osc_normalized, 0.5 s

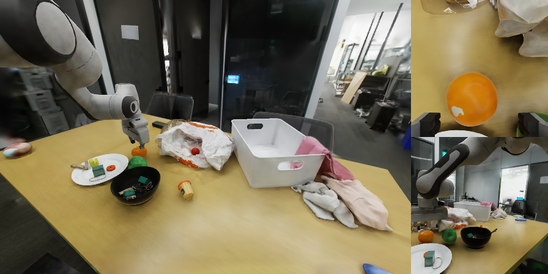R 633 260 85, -2 -1 -100, -34 -94 2, 77. Camera 102 -313 477, 83 33 -45, 37 -93 0

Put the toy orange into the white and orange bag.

[-0.004, -0.001, -0.100, 0.000, 0.000, 0.000, -0.99]
